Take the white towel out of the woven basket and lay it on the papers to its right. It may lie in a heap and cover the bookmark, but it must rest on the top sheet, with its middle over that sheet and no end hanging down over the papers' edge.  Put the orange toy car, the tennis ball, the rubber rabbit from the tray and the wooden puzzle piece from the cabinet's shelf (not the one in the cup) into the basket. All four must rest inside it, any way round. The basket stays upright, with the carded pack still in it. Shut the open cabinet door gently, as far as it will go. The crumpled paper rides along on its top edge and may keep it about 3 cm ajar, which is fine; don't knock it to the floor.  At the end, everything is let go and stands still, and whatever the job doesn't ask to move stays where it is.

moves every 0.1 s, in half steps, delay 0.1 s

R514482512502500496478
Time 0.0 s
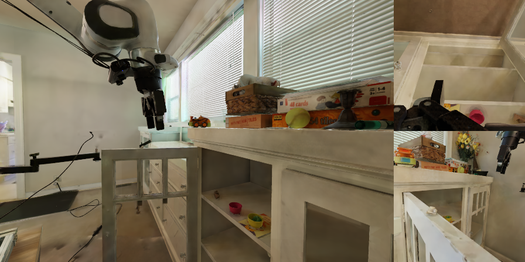C502 R473504368511599510448498586088e374410291

R527464524503500494478
R553432546506500489481
R575408564508502485490
R587394577508502482500
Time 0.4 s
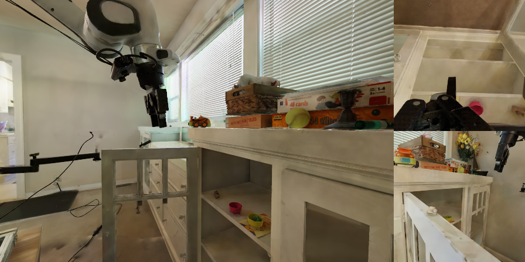C502 R478497372515598513448497585066e375410292

R595390583508502482500
R600390585508502482500
R602390585507502480500
R604390584507504480500
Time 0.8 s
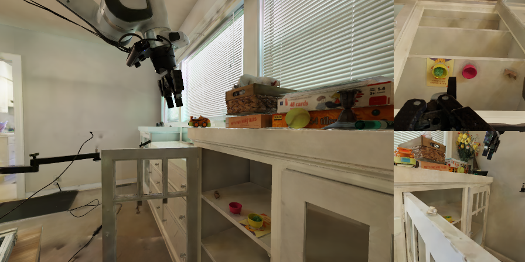C502 R488483381523596518448497585066e380408296

R604390584507504480500
R605388585507504480500
R607388584507504480500
R608386583507504480500
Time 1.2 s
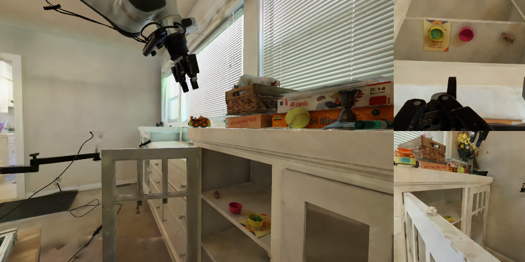C502 R502464394533591523448497586066e389407303

R608386583507504480500
R608386583507504480500
R605386582507504480500
R605384582507504480500
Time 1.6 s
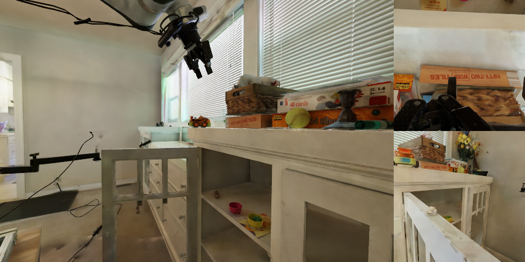C502 R516448406543586527449498586066e398407310

R605384582508504482500
R604384581508504482500
R605384580506504483500
R592400568505504485500
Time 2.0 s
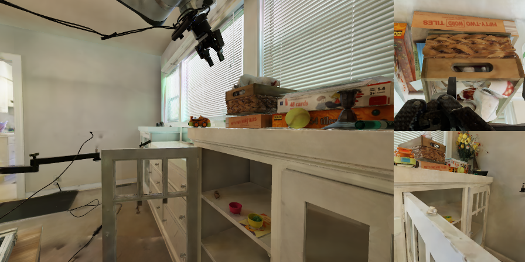C502 R527434416550581531449499586066e407409318

R578416559503504489500
R553446541502504493500
R533468524
R516482512
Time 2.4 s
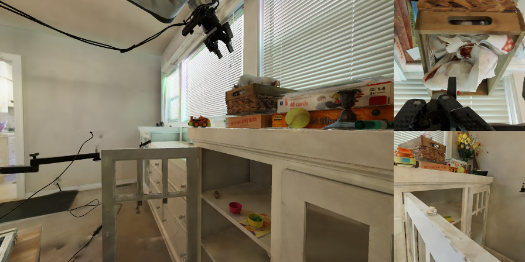C502 R537423423555577533449499586066e417412325

R507486505
R501488501
R500490500
R499492501
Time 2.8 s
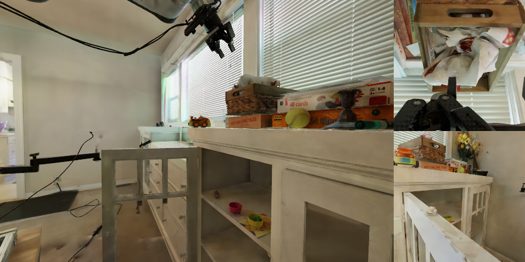C502 R539422424556576533450500586066e419414327

hold
hold
hold
hold
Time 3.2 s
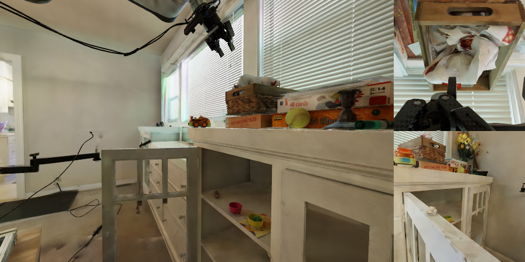C502 R539421425556577532450500587066e420414328

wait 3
R527510505502500496500
R555520515505502493500
R573526520506502489500
R592530527509502486500
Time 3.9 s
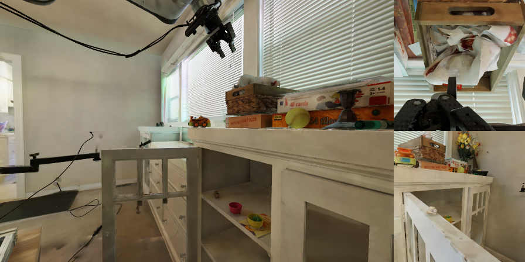C502 R541423425556576532451500587066e421415329

R602530529511502485500
R602526529511502485500
R602524529509502483500
R603522530509502483500
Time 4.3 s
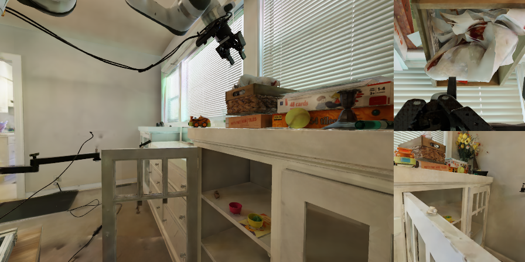C502 R553429429561572533452500588066e428420333

R601520530509502483500
R603520530511502482500
R605522529511502482500
R602522529511502482500
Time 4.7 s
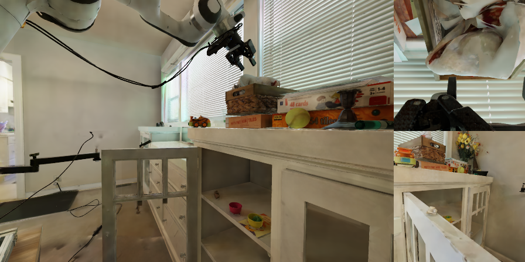C502 R567434433565567535453500588066e437428339

R588520525508502485500
R574518522506500486500
R557518518505500487500
R546518515505500487500
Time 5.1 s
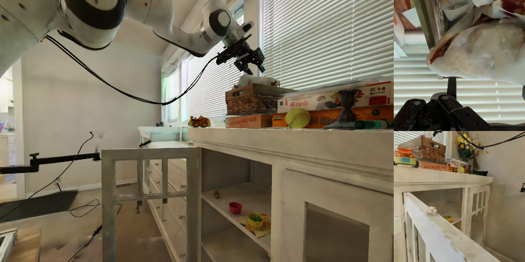C502 R576440436568564535454500589066e444436343

R538520512505500490500
R532524508503500492500
R527520505502500493500
R524516502502500493500
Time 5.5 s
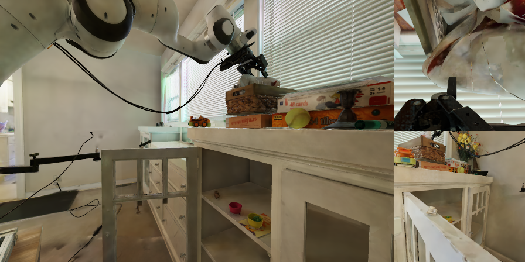C502 R581445438569563536454500589066e447440345

R518508499503500494500
R516504499503500494500
R513500496503500494500
R513498496503500494500
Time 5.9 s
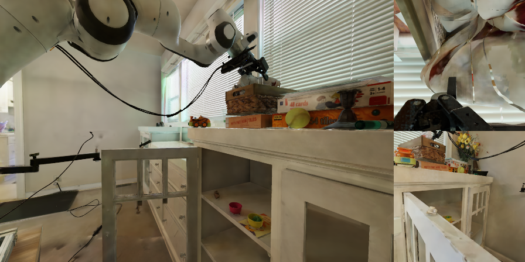C502 R581447439569563536454500589066e447442345

R512498495503500494500
R512498495
R510498496503500494460
R507500496502500496460
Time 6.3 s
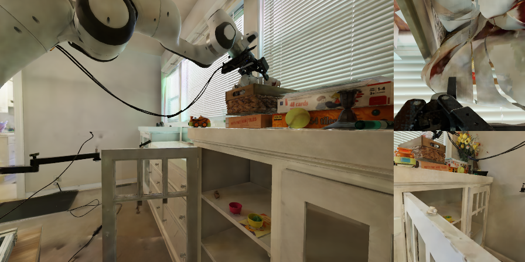C502 R582446439570561537454500589063e448442345

R504502496501500499460
R500502497500500500460
R497504497499500501460
R496506498499500501464
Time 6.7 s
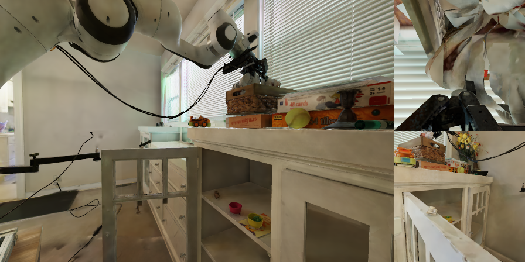C502 R583446438571560537454500589036e448442345

R496506498499500501465
R496506498499500501465
R496506498
R496504498
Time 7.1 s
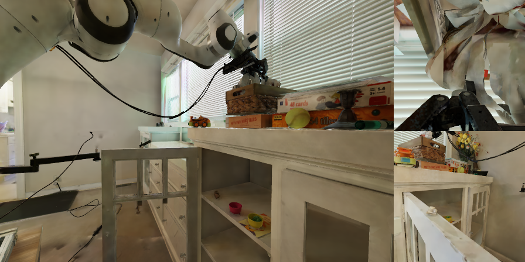C502 R583446438571559537454500589036e448442345

R496504498
R497504500
R497478500501500499490
R497454500502500496490
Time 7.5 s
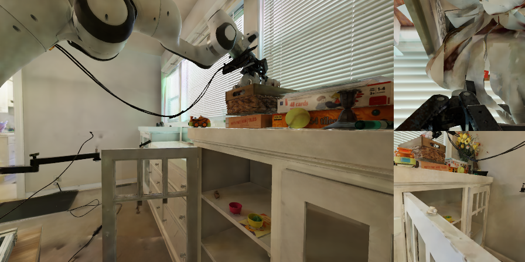C502 R583446438571560537454500589036e447441345

R496426498505500493490
R493400498506500489490
R490376495508500485490
R485364492509500483490
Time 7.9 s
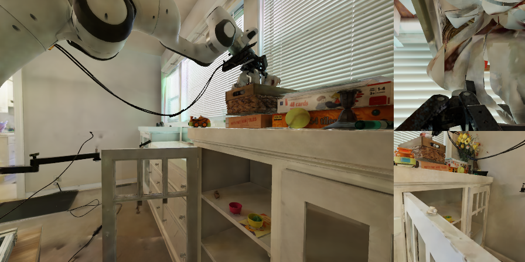C502 R583438438573556538454500589036e446440344

R476356489509500481490
R471352486509500481490
R460342480509500478490
R451332477511500476490
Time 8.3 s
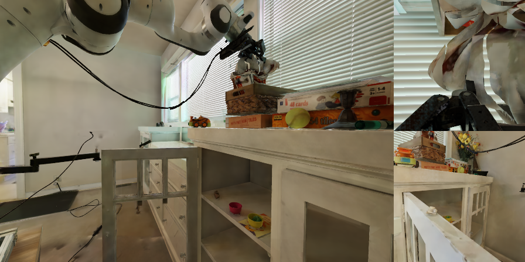C502 R580423436577550540454500589036e444437343

R461374481509500481490
R472420487506500489490
R487462495502500493490
R497480500
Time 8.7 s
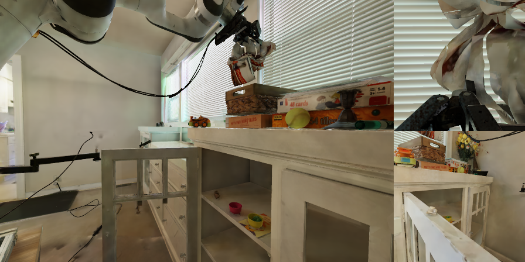C502 R575407434580543542454500589036e440431340

R500484503503500494490
R500478503503500494490
R499478501
R499482501
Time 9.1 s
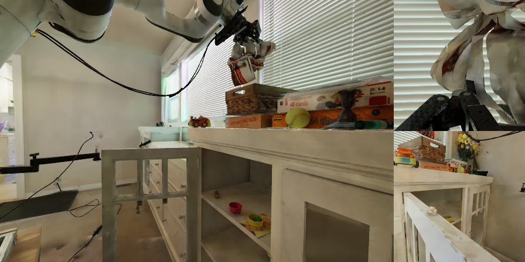C502 R575406434580542542453500588035e439430340

R499486501
R500490503
R500494503
hold
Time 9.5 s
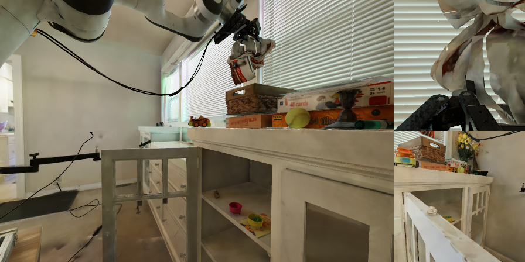C502 R574404433581541542454500589035e439430340

R503502503
R503504503
R503504503
R503504503
R503504503
hold
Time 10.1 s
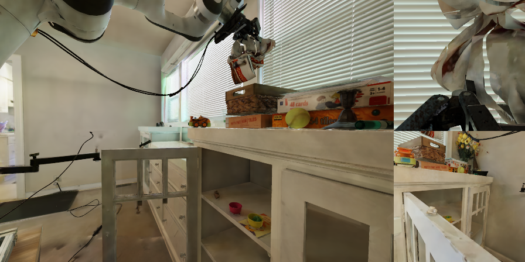C502 R574404434581541542454500589035e439430340

hold
hold
hold
hold
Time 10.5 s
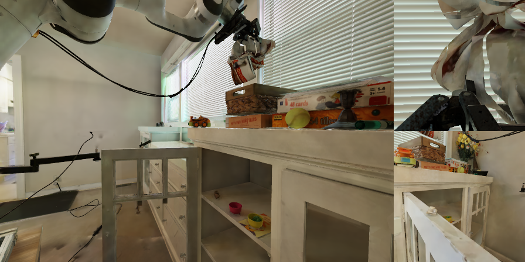C502 R575404434581541543454500589035e440431341

hold
hold
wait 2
R517500474500502497490
R533500451500506497490
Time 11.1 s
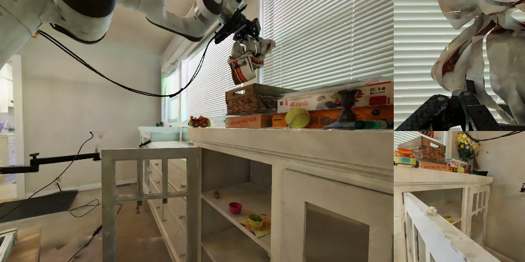C502 R575404434581541542454500589035e440431340

R544500435502506496490
R551500426500506494490
R551500426502506493490
R547500430502504493490
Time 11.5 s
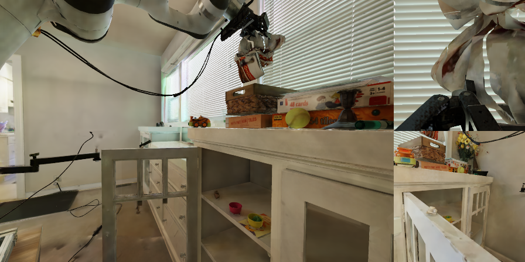C502 R583404422584540537459500591035e442431337

R548504431502502493490
R548504431502502493490
R547506433503502492490
R548508431503502492490
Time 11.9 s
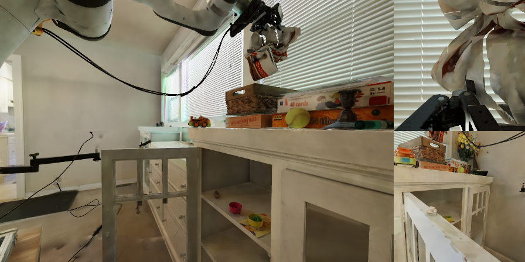C502 R590404412586539534463500593035e444431335

R550510430503504492490
R550510433503504492490
R551512431503504492490
R551514429503504489490
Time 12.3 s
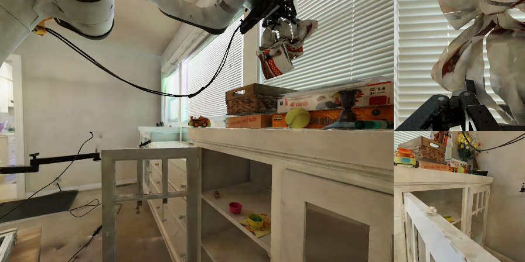C502 R598406399588536530468500595035e447432331

R553514430503506489490
R553516427503506489490
R553518427503508489490
R550516430503508489490
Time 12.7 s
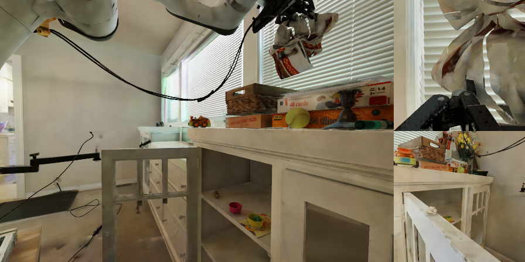C502 R606409387591532526473500596035e450434328

R553520430502508487490
R555522433503508489490
R554524437505508487490
R551530456505506487490
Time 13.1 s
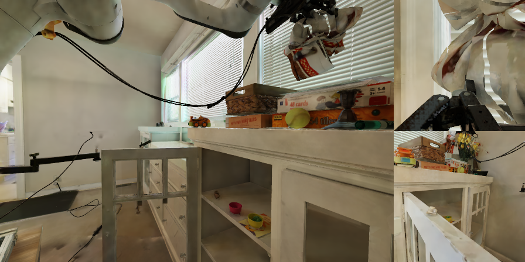C502 R614413376593530521478501597035e453437327

R545534472505504490490
R537534487505502490490
R531528496505500490490
R527518497505500490490
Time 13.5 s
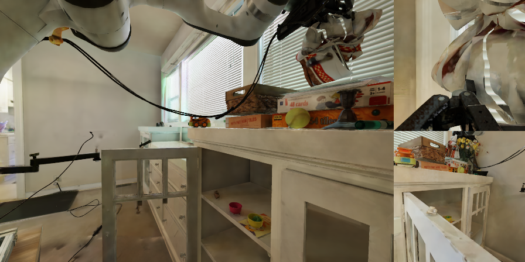C502 R619420372594528519480501598035e457441326

R523512495505500493490
R516500496505500493490
R511498498505500493490
R510500502505500493490
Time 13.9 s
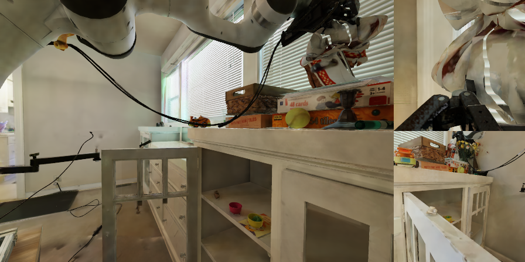C502 R622424372594527519480501598035e459445326

R510504502505500493490
R511506503505500493490
R511506503503500494490
R508500503503500494490
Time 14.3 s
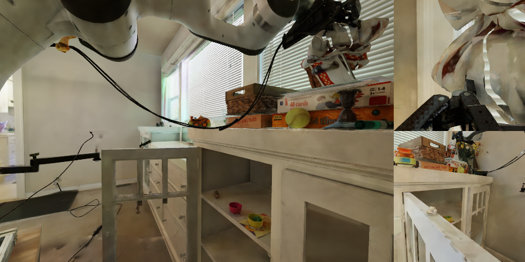C502 R623426372594527519480501598035e460447326

R506496503503500494490
R504494502503500494490
R503494500503500494490
R503494500503500494490
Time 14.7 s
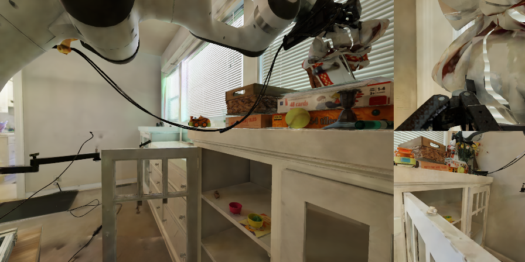C502 R624426372594527519480501598035e461448327

R503494500503500494490
R503496503
R500498506
R498498504
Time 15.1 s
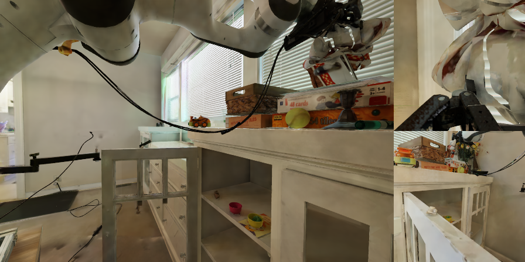C502 R624426372595525519481500598035e461448327

hold
hold
hold
hold
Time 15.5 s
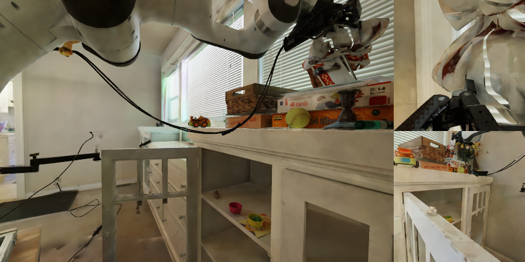C502 R624425372595524519480500598035e461449327

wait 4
R499500499500500500517
R499500499500500500517
R499500499499500501517
R499502499499500501511
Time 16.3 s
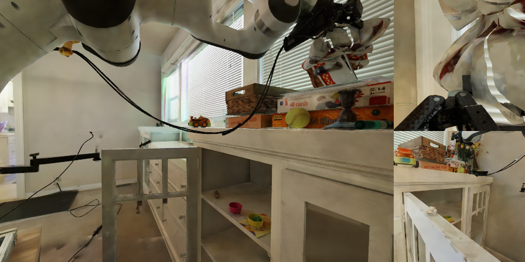C502 R624425373595524519480500598046e461449327

hold
hold
hold
hold
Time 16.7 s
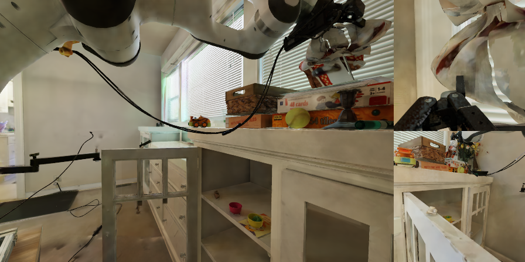C502 R624425372595524519480500598052e461448327

hold
hold
hold
hold
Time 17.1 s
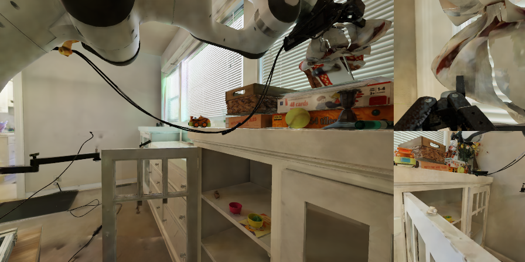C502 R624425372595524519480500598052e461448327

R490478498
R478456496
R466436493
R456428494
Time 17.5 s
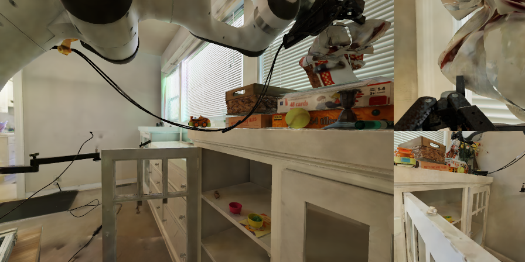C502 R623422372595523519480500598052e459446327

R435446497495496513500
R416468501491492519500
R412488505489492524500
R401510507486490529500
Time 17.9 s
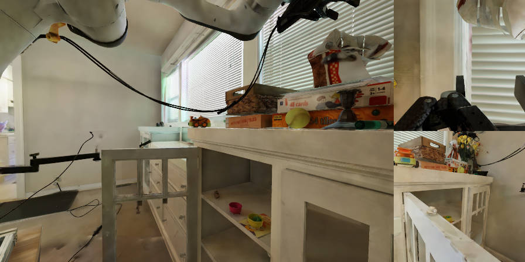C502 R614411370594527520479502598052e451435324

R395528507484488533500
R392540507484486533500
R392552504484486536526
R398562498484486536526
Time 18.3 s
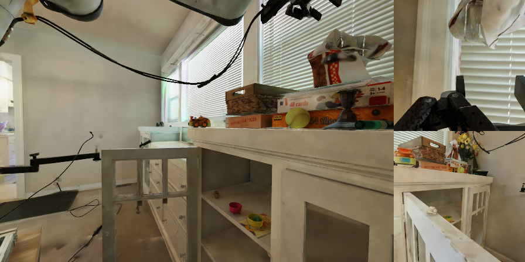C502 R603413371589540522474506596053e441424322

R404566496483486535523
R415574493484486533514
R424580491484486533506
R434580490486486532500
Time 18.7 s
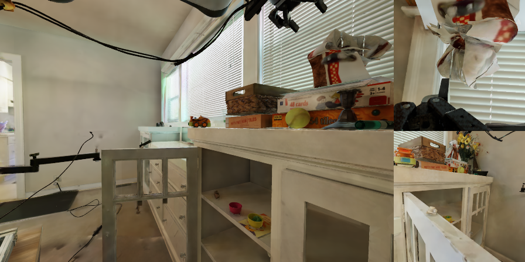C502 R588425370578558523465510593078e431417318

R441582489485488530500
R448582488486488529500
R452580489486488529500
R455580490487488528500
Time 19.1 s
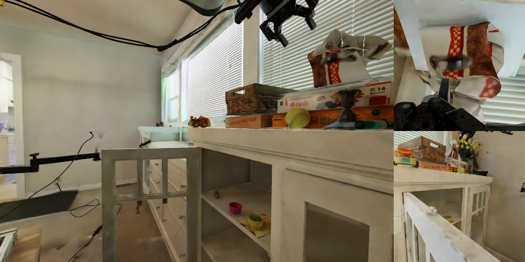C502 R579438368566572521458512590078e427414317

R457578491487488528500
R459574491487488528500
R464576493488488525500
R471578494489490524500
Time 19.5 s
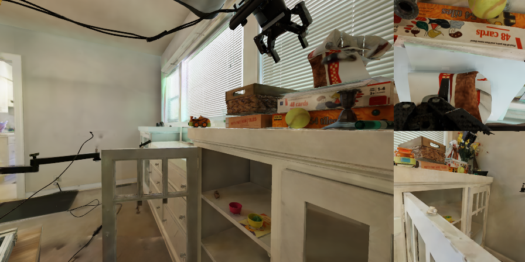C502 R572452366553583518451513586078e425414316

R475578496491490522500
R490580501492492518500
R505574506497494514500
R519568509498496510500
